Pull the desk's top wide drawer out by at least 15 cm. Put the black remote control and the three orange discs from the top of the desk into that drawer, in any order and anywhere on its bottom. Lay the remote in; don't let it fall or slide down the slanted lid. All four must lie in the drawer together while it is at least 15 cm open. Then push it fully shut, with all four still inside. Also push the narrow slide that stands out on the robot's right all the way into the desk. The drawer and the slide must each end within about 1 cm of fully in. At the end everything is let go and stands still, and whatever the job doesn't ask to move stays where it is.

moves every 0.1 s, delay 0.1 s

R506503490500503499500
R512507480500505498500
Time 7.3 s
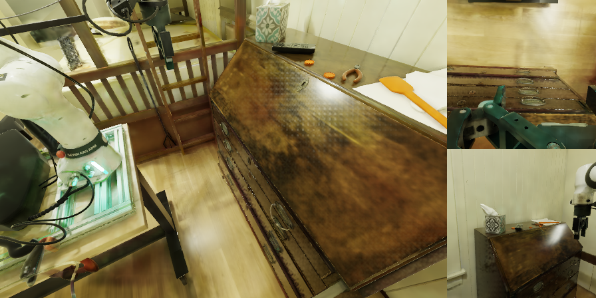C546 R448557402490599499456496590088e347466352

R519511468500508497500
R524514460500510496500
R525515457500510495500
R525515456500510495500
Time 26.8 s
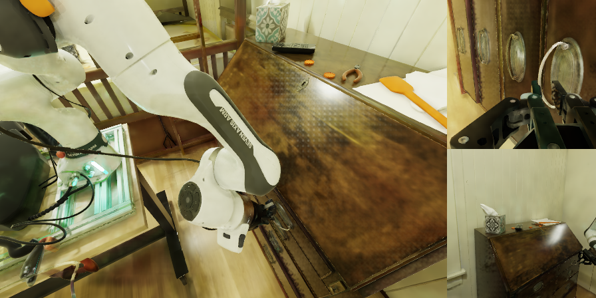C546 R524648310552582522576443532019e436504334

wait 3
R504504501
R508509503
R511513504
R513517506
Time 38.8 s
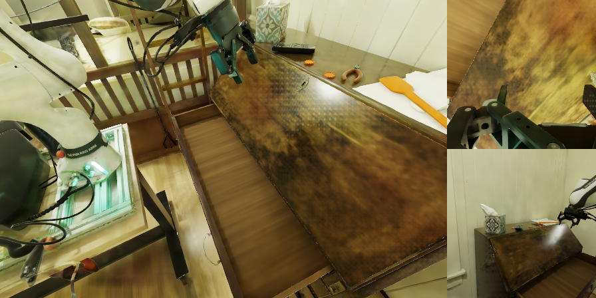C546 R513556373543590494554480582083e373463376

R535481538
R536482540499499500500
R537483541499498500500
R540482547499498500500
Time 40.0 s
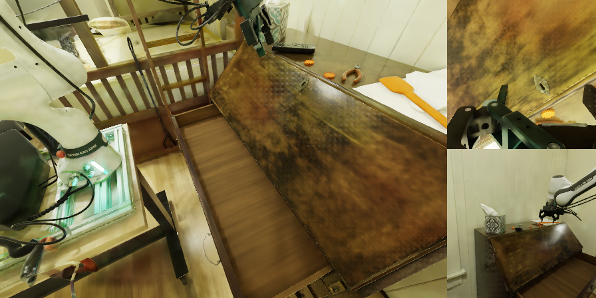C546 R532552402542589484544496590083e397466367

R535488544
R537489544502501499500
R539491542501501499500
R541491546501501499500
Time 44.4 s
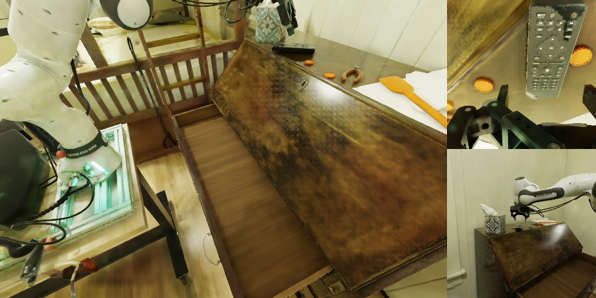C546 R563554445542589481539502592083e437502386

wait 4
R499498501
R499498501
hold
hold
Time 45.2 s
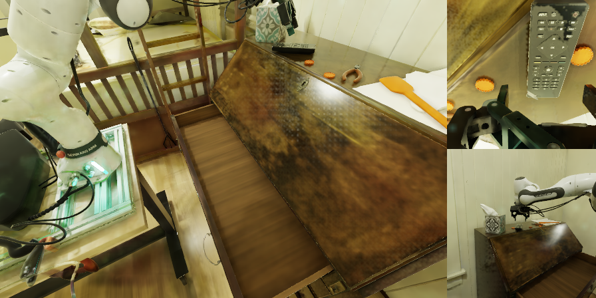C546 R562554445542589480539502592083e437502386

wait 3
R504510503
R507520505
R510529506
R512536508
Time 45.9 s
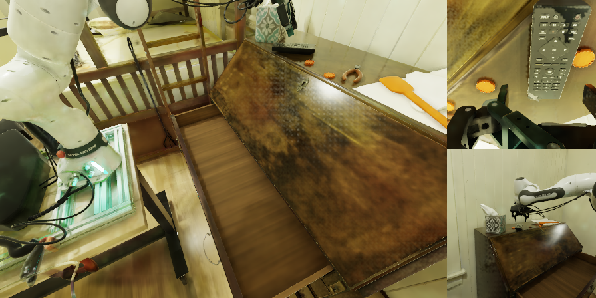C546 R562555445541589480539503592083e437502386

R511536508
R510533508
R508526507
R507521507
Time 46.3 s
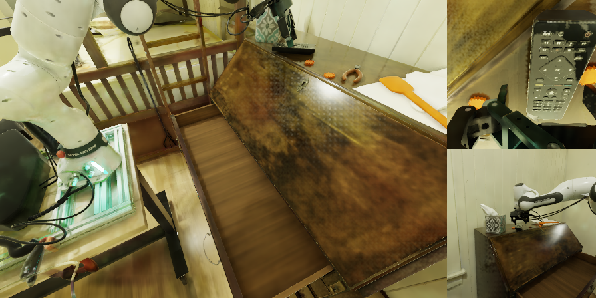C546 R563565445540589480538503592083e439505386

R506513506501501497500
R506508506501501497500
R506505505
R506503505
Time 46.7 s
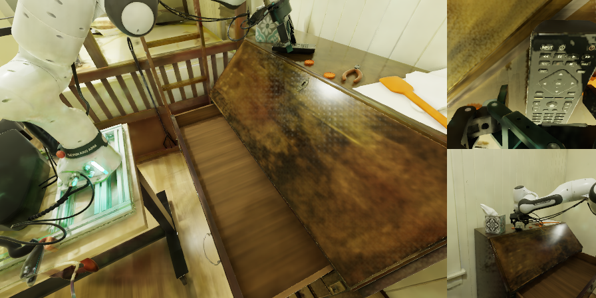C546 R564568446540589481538502592083e439506386

R506503504501501498460
R506503504501501498460
R505504504500500498460
R504504504500500498460
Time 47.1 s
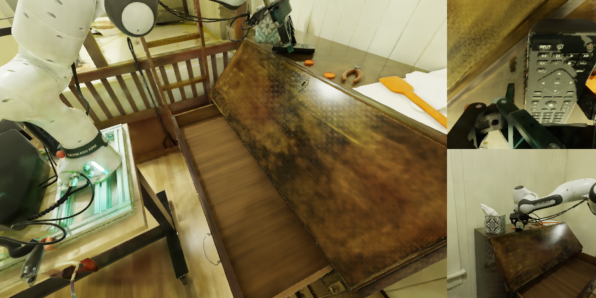C546 R564568446542589481539501592060e439506386

R503503503500500499460
R502503502500500500460
R501503502501500501460
R501503501501500501460
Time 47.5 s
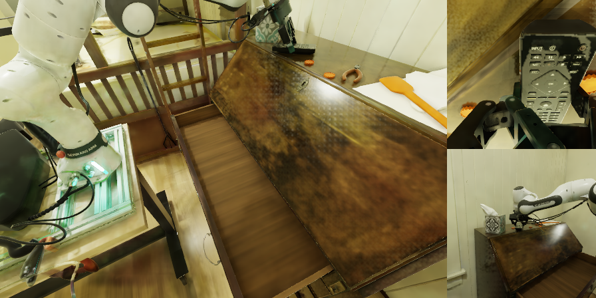C546 R565568446543588481539501592056e439506386

R501503501
R501503501
R500497501
R499490501
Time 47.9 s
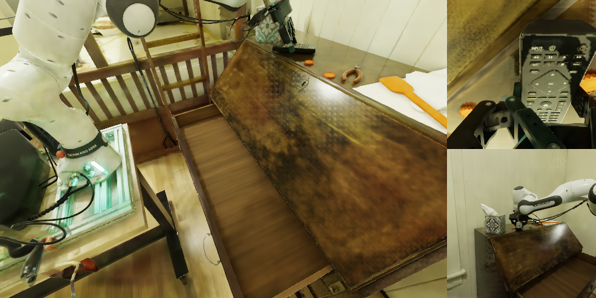C546 R565568447543588481539501592056e439507386

R496479499
R492467497
R489461496
R486459494
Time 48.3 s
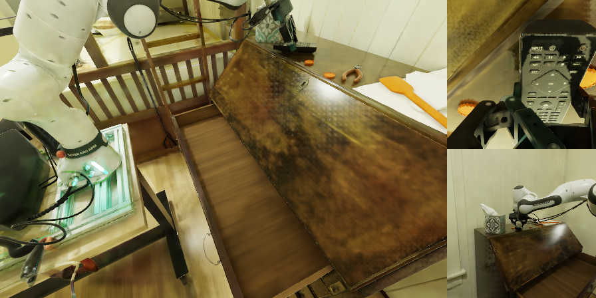C546 R566566447544588482540499592056e439507387

R484465493498499502490
R485474493497499503490
R485482494497499503490
R486487494497499503490
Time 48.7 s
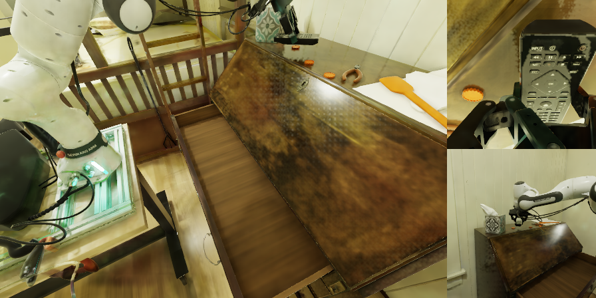C546 R566560447545588482540498592056e438505386

R487488494498499503490
R487487494498499503490
R488488494498499503490
R491490495
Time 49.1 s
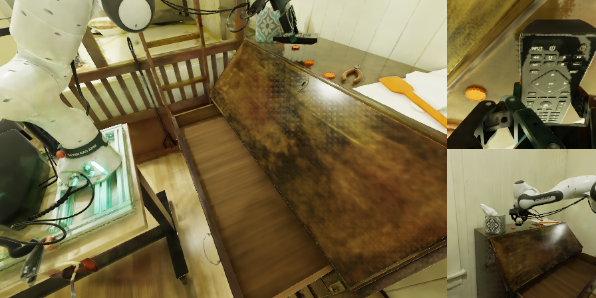C546 R564558447543588482540499592056e438504387

R494495496
R497500498
R500503498
R501504500
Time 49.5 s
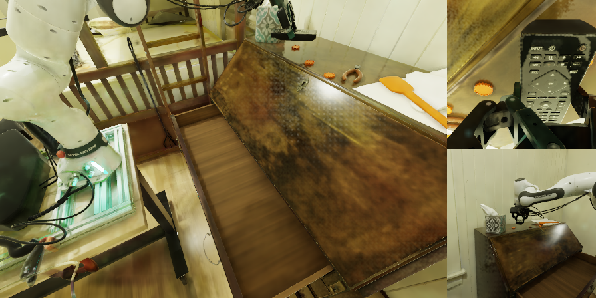C546 R562556446542588480539502592056e436501386

R502502501
R502500503
R502499503
R503499503
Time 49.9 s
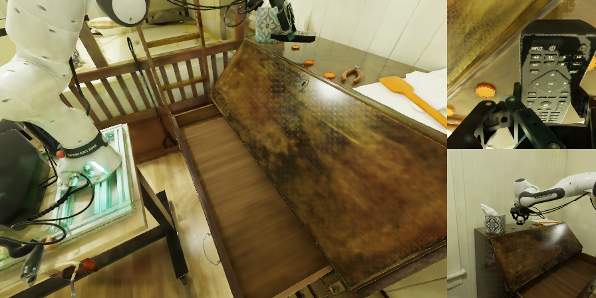C546 R562557445542589480539502592056e436501385

R503499502
R503499502
R503499502
R494499493
R484499484
R472499474
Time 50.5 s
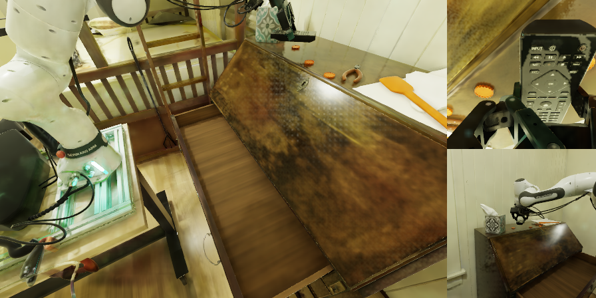C546 R562557445542589481539501592056e436500384

R462498465
R455498460
R460499467
R458501466498502499490
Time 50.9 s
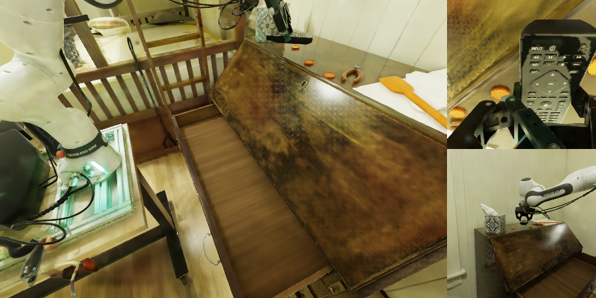C546 R555556437542589483538500593056e430489376

R457503465498503499490
R455505463499503499490
R462503468499503499490
R463504466499505498490
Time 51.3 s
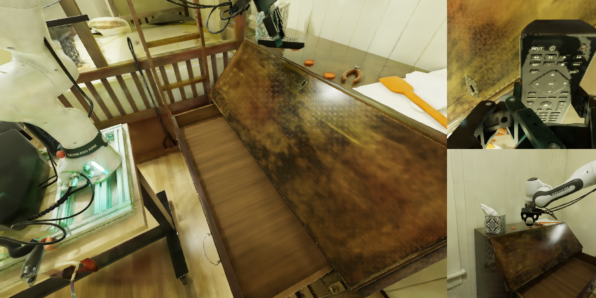C546 R546557430541589482538501593056e422481371

R462506465499506498490
R460509463500507498490
R467506469500506498490
R469508467500507498490
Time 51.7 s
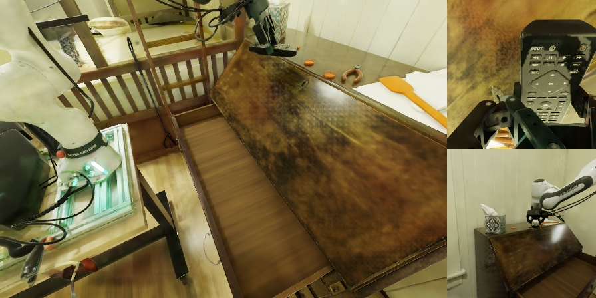C546 R538559421540589480541501591056e413474369

R470510466500508498490
R469514463500509498490
R475511470500508498490
R476513469500509498490
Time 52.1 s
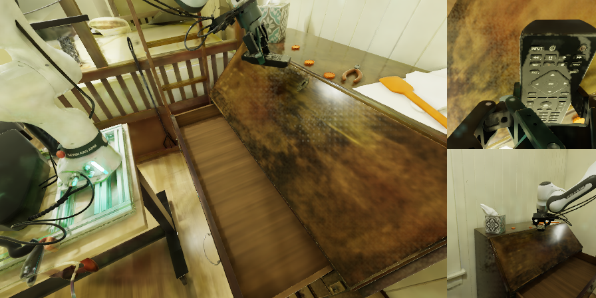C546 R529565410538589477547502588056e405470368

R477515469500510497490
R476519466500511497490
R481514472500509497490
R481515471500510497490
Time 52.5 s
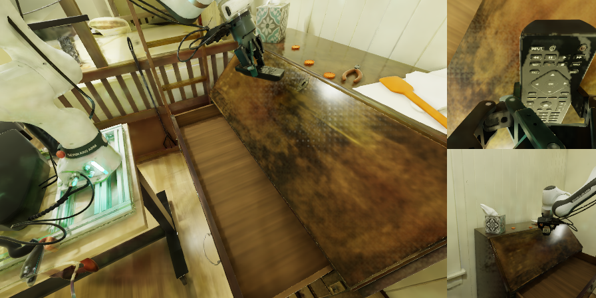C546 R523571401536590474555503583056e401468368

R482516470500510497490
R481519467500512496490
R485514473499509496490
R485515472499509496490
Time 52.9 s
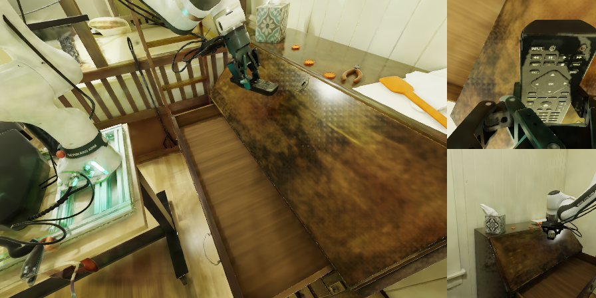C546 R518578392532590471564502577056e399467367

R485516471499510496490
R483519468499511496490
R487515474499508496490
R486516473499508497490
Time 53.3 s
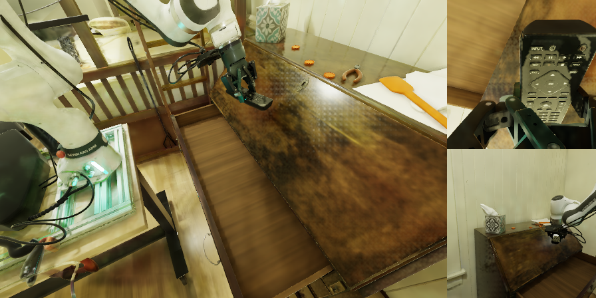C546 R513585384529590467571503570056e398467366

R486517472499509496490
R484519468499511496490
R488515475499508496490
R487516474499508497490
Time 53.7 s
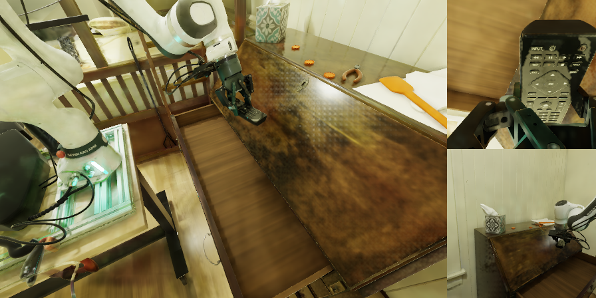C546 R508592375526589464577503563056e398467365

R487518473499509497490
R485521470500510497490
R489518477500508497490
R489521477500508497490
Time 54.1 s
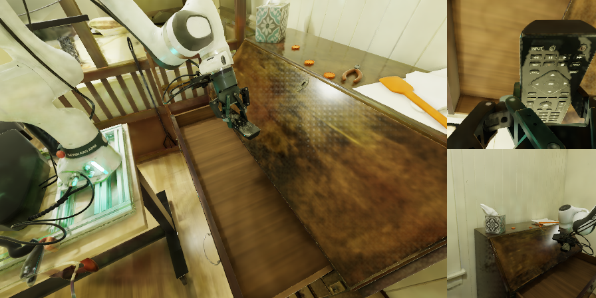C546 R502598366523589461583503556056e399467364

R489524476500509497490
R488530473500510497490
R492525479501507498490
R493530482501506498490
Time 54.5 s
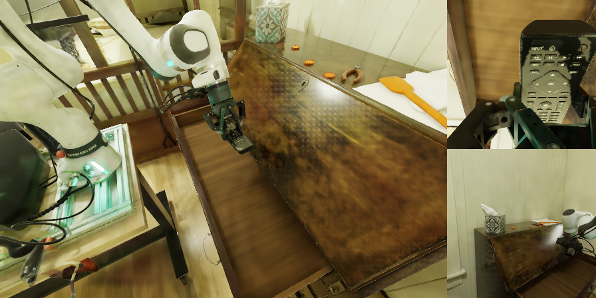C546 R498603359520588458587503548056e400467362

R495534483501506498490
R494540482501507498490
R496534487501505498490
R498539491501504498490
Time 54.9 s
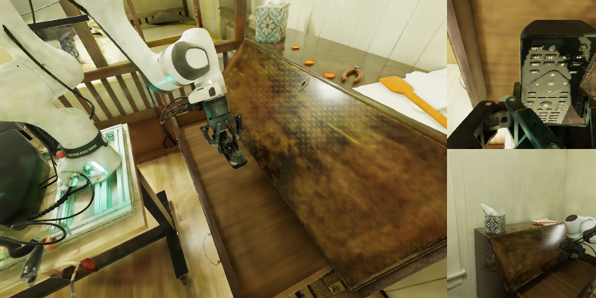C546 R494612353517588457591503542056e405469359

R501542493501503498490
R502547494501503498490
R505539496501502498490
R509542500
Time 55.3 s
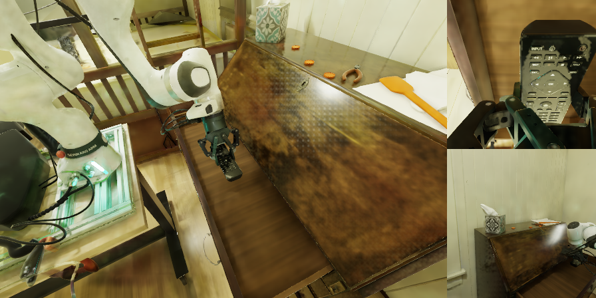C546 R490623349516589456592503539056e412473356

R511545502
R512550504
R511543504
R511544504
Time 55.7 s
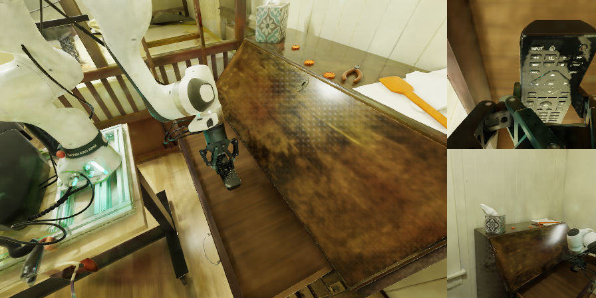C546 R490636348515589456593503538056e421480353

R512541503
R512539503
R512536503
R511532503
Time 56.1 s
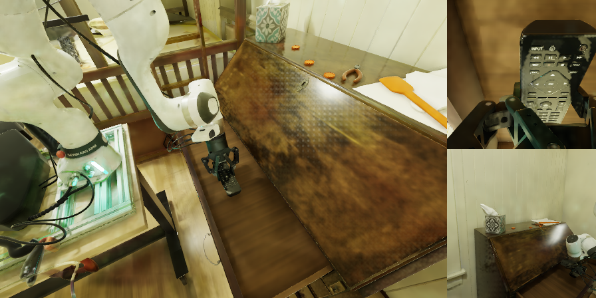C546 R490646348515589456593503538056e428487352

R511523503
R511519502
R510517502
R510516502
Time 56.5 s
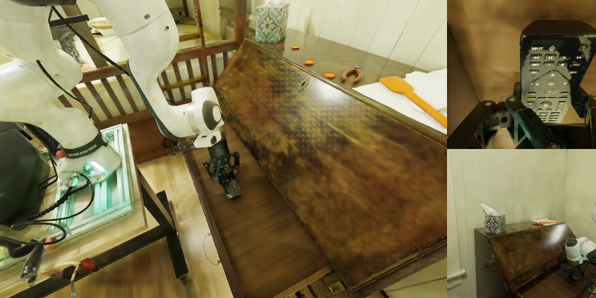C546 R490651348515589457593503537056e432491351

R509516502
R508516502
R508516502
R508515502
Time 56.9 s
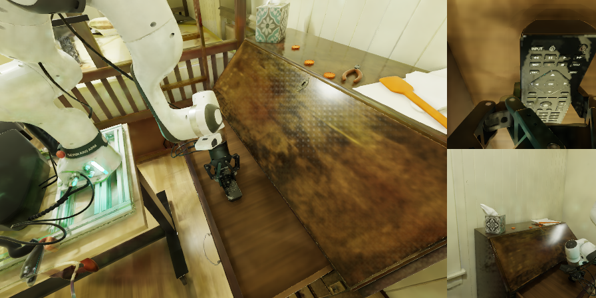C546 R490654348515589457593503537056e434493351

R508512502500500498522
R508509502500500498522
R509506502499499498522
R508505501499499498515
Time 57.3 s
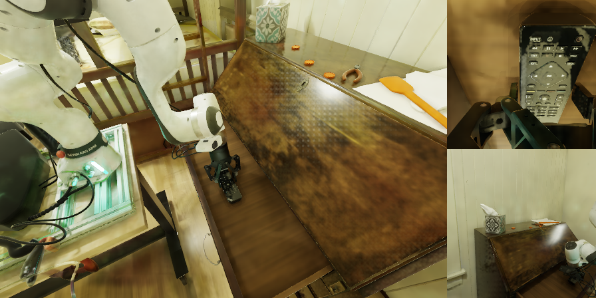C546 R491655348515589457593502537072e435495351

R507505502499499498506
R505506502
R503505501
R502504500
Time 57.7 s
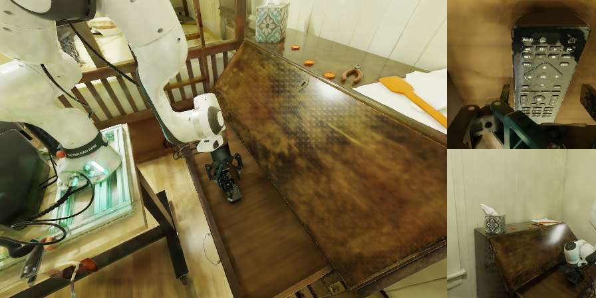C546 R492656349517588456593501538078e436495352

hold
hold
hold
R499498500
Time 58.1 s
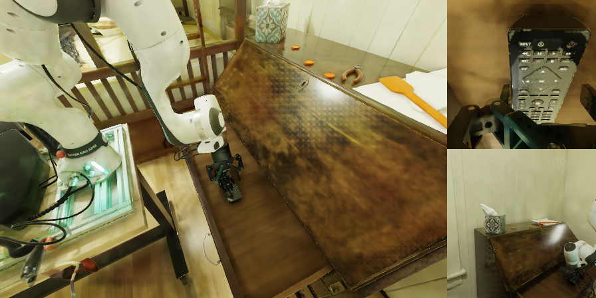C546 R492657349517588456593501538078e437496352

R499498500
R499498500
R499498500
R499498500
R499498500
R499498500
R499498500
R499498500
R499498500
R499498500
R499498500
R499498500
R499498500
R498499500
R498499500
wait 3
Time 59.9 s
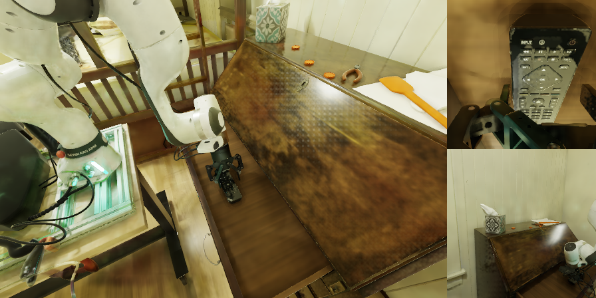C546 R492657349517588456593501538078e436495352

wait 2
R498488500
R496475499
R496453499
R496434499
R499421504500497501500
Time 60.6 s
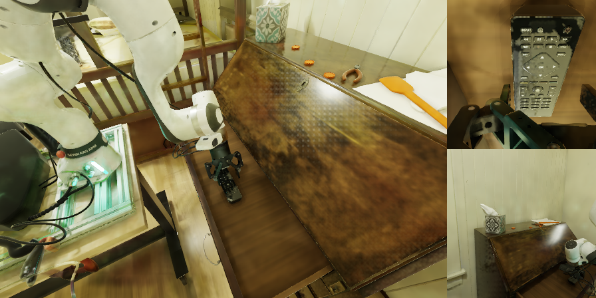C546 R492649349517589457593500537078e430489353

R502415508500493501500
R507419519499485501500
R512427527499479501500
R516439534499475502495
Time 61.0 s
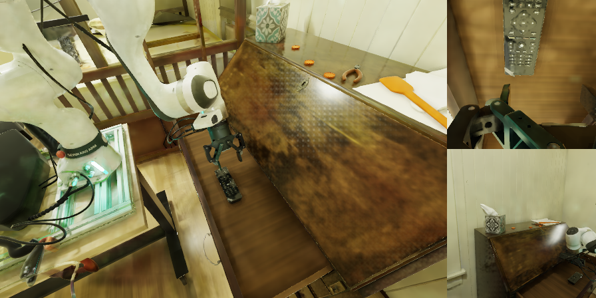C546 R496628352522589459589499545078e418477356

R519450537499473502495
R522456538499472502495
R523460539499472502500
R525461539499472502500
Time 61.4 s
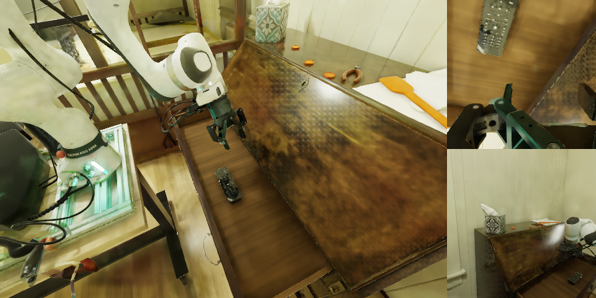C546 R503611365533588467571500570071e406470360

R526460540499472502500
R529459540499472502500
R531458541499471501500
R533458541500471501495
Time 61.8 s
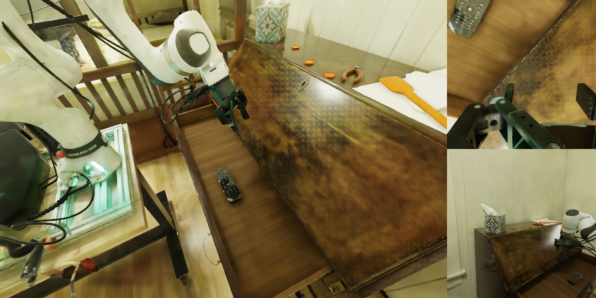C546 R510599377540589477549501587071e401468363

R533459541500471501495
R533459540500471501494
R533459541499471501500
R533459541499471501500
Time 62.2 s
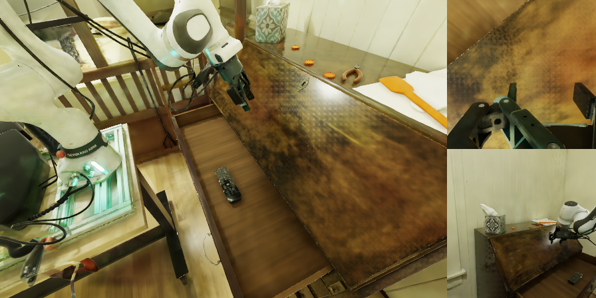C546 R517588388544589488525501597065e398467364

R534460542500471501500
R534460543500471501500
R534461543500471501500
R534462544500471501494
